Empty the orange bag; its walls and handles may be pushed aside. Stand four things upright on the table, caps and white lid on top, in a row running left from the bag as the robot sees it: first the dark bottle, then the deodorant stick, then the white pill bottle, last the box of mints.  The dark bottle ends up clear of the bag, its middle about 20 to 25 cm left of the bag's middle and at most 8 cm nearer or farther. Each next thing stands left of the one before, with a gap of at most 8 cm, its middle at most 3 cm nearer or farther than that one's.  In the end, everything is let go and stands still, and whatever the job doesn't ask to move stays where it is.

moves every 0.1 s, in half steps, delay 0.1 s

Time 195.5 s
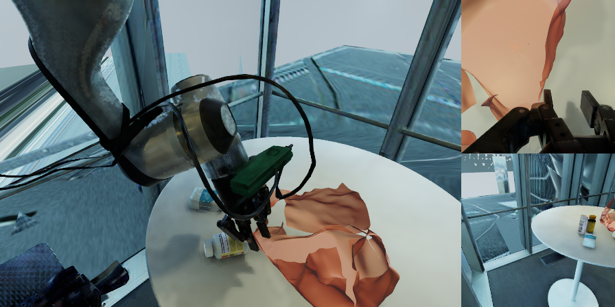C532 R513614347543587477439509421036e430473304

R423472519494454479500
R427476520494454479500
R432486519494454479540
R436494518494454479540
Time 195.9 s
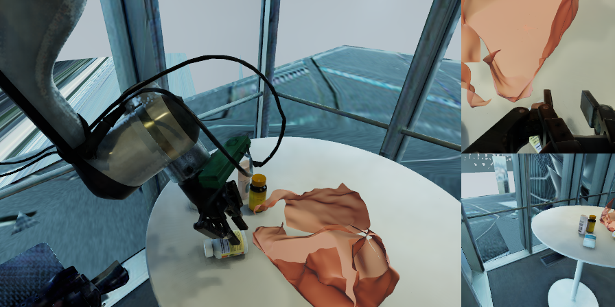C532 R502612350557581485463509407039e423470302

R438500517494452479540
R442504518494454477535
R445504517494454477525
R451500517494458477516
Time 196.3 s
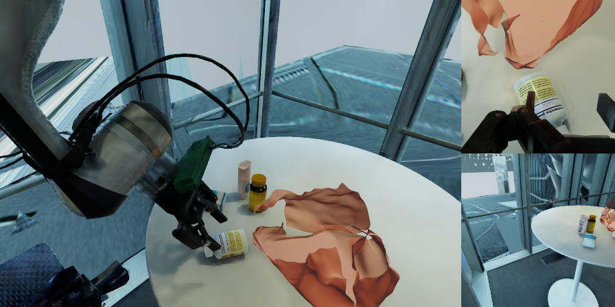C532 R493615351566575498490506401078e420469301

R466494515498470480506
R473490515499474483500
R478488516501478484500
R481488515500480485500
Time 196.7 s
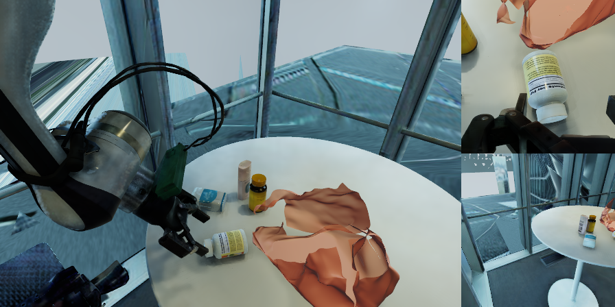C532 R488617352570571507507502400084e419469302

R486486512502486488500
R488486513503488489500
R488486513503488489500
R487488515503486489500
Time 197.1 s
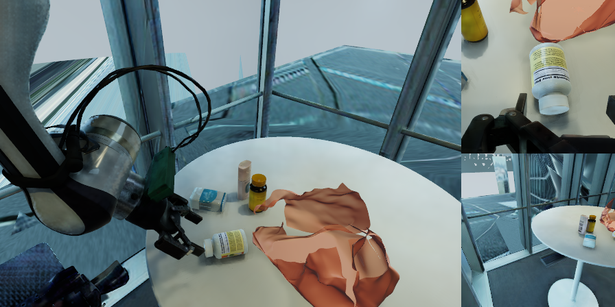C532 R485618353572569511516500401084e418469303

R487488515503488489500
R490488514503490489500
R494486513505494491500
R497486511506496493500
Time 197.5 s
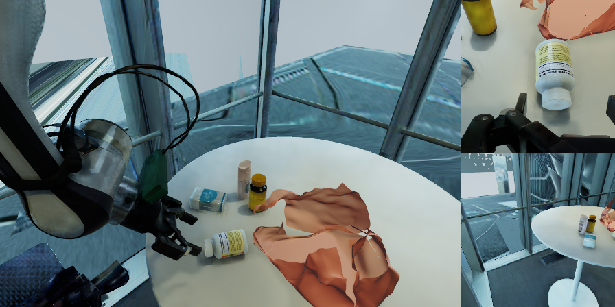C532 R483618353573566515522498403084e418469303

R501484511506500495500
R503484511506500495500
R503484511506502495500
R503484511506502495500
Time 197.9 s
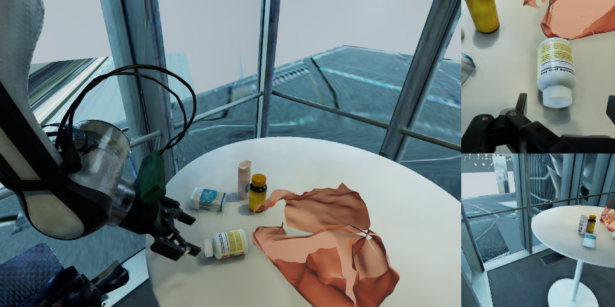C532 R483618354573566516523497403084e418469303

R503486509506502495500
R503488505
R500494500
R501498496
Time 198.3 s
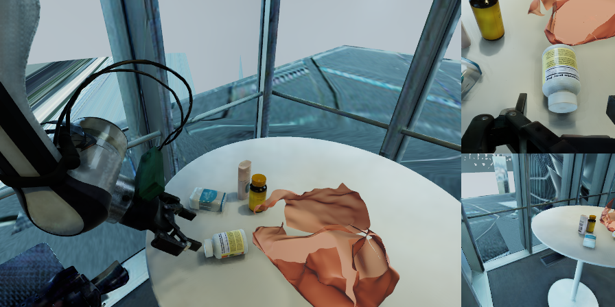C532 R483616356575564518523500403084e417469303

R502500494
R502502494
R501502496
hold
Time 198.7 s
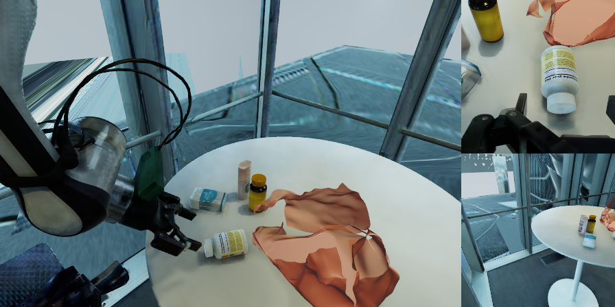C532 R483616355575564517523500403084e417469303

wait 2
R511514505
R524528511
R544546520499498502500
R558566528
R567576527
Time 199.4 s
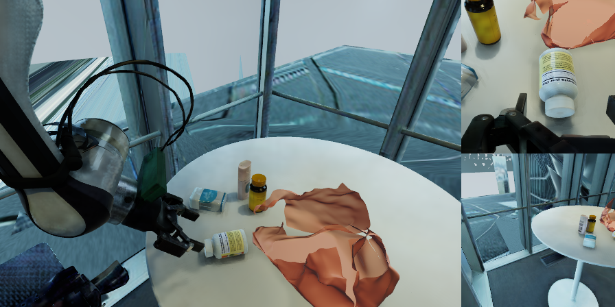C532 R486618356576563517523499403084e420470305

R571582521
R564578515
R558570509
R546558508
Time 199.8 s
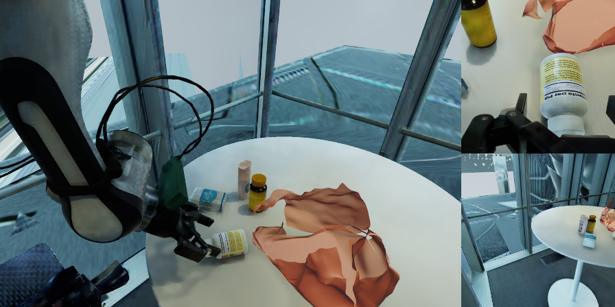C532 R495625357576563517523499403084e428475311

R535548508
R523538507
R515530507
R510524507501496502460
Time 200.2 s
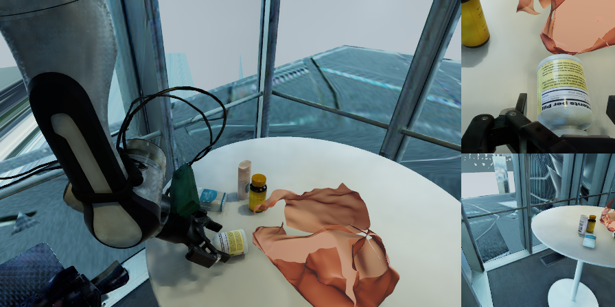C532 R498629357575564517522499403084e433478313

R509520505501496502460
R509520505501496502460
R508518502501498502460
R505516504501500502460
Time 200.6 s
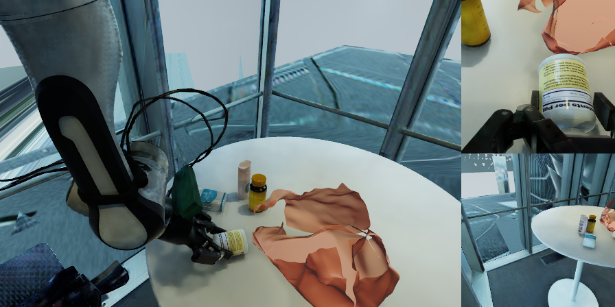C532 R499630358575564518524499403056e434478314

R499512502499500502460
R495514503499500502460
R493514502499500504460
R493512502
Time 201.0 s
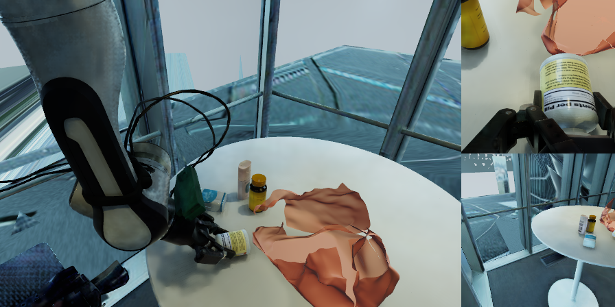C532 R500630358575563518524500403056e434478314

R493512502
R493512502
R493512502
R488488498
R483464495
R468430517503510503490
R452396540505520504490
R442372574508530502490
R451386565506520500490
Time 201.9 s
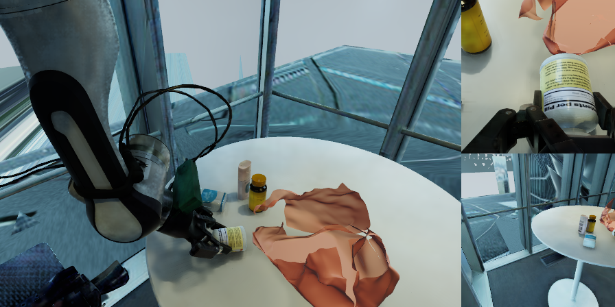C532 R497624362575565512514502401056e430476312

R447388580508524500490
R453408572508528502490
R459416573507532504490
R464420579508530502490
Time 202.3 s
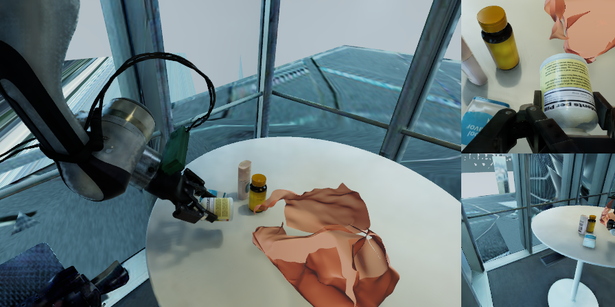C532 R489613374575566505499508400056e421472311

R475436555504522499490
R481446557504526499490
R482452559504532499490
R484458560504532501490
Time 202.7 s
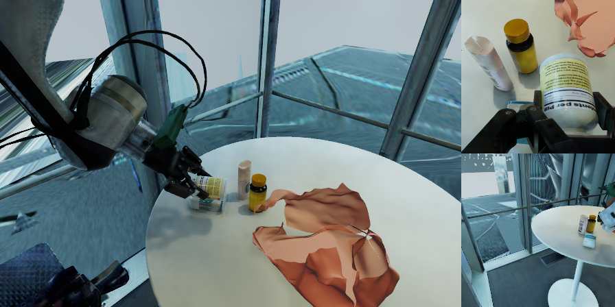C532 R486606384574567498485513402056e419473313

R485470577506536502490
R489482584507540504490
R493490565505532504490
R497500572507536506490
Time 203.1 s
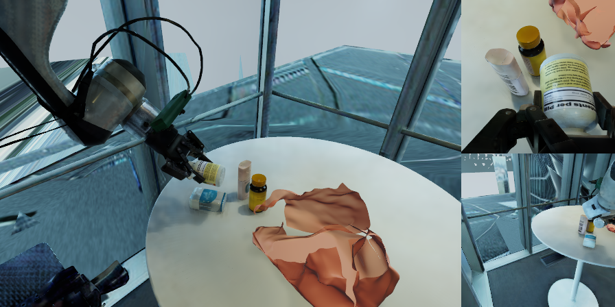C532 R485603395572568488468518407056e420476319

R498508575508542507490
R499510585511550505490
R498512598513554506490
R495514605513556506490
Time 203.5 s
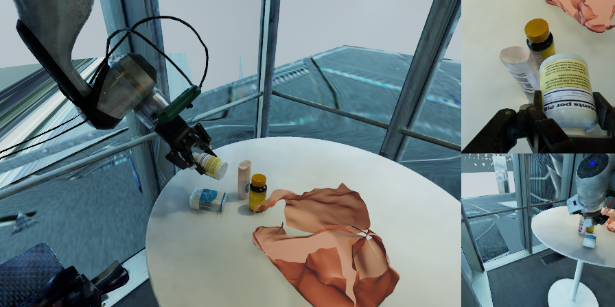C532 R486605405567571478448523417056e425483328

R495516607512556508490
R494516603512554508490
R493516600510552507490
R491508572533572489490
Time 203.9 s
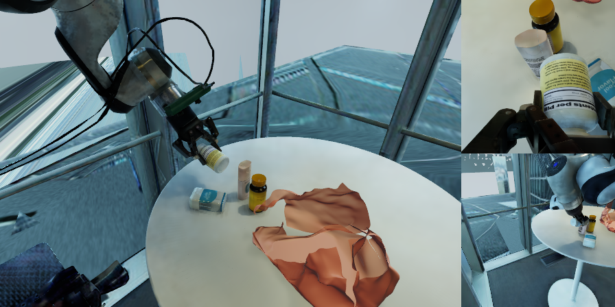C532 R487608419557575467428527436056e429493339

R488502547555594471490
R486494525570610456490
R483486509576618448490
R482478503579622445490
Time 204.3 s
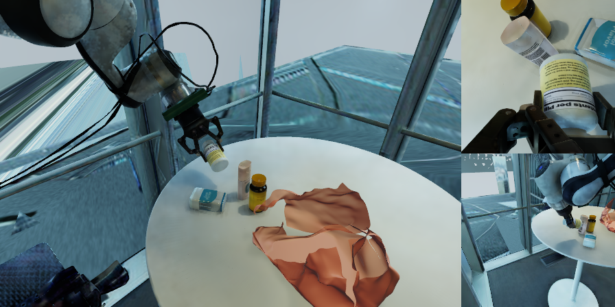C532 R488611424553577464416553488056e429501346

R480476502582624443490
R482476503582622443490
R482478503561588458490
R484478504563588458490
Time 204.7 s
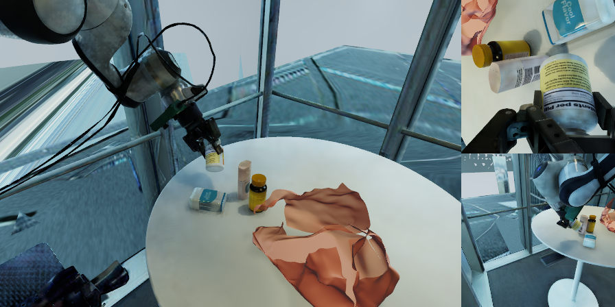C532 R488611424553576462447565555056e427501347

R482480503568596456490
R482480503578610448490
R482478503583616446490
R482478505586618444490
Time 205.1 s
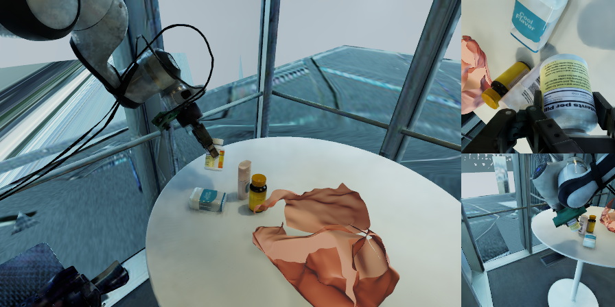C532 R488611424553575462500545589056e424501349

R501498498568594456490
R520520489549568469490
R521522487530540484490
R525532485522528490490
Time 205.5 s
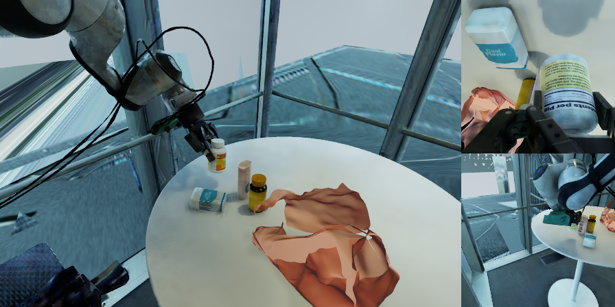C532 R492613423554575462544513589056e423503350

R522532488519522493490
R517528491516520494490
R512524493513516498490
R505520497511512499490
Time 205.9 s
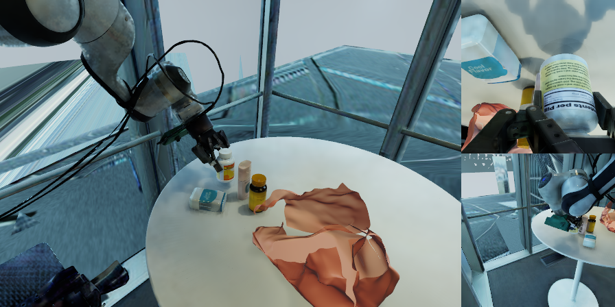C532 R497620420554575462554504584056e424506351

R501514502508508500490
R498510506508506502490
R495504509506504502490
R493504510505502504490
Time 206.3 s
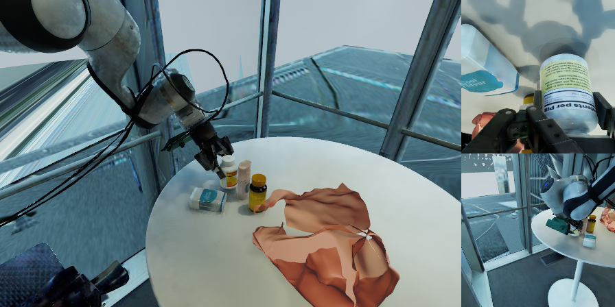C532 R499624419554575462557501582056e425508352

R491504510505502504490
R491506510
R491502510
R491498510
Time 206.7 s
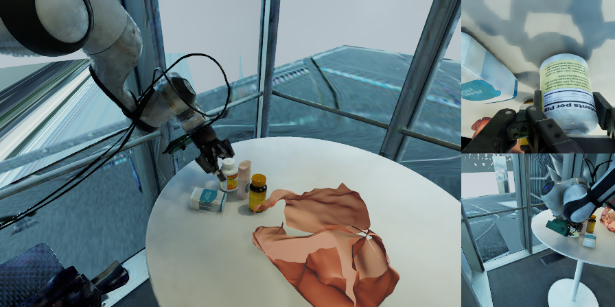C532 R499625419554575462558500582056e425509353

R489498509
R489498509
R489498509
R489498509
R489498507
R490496505
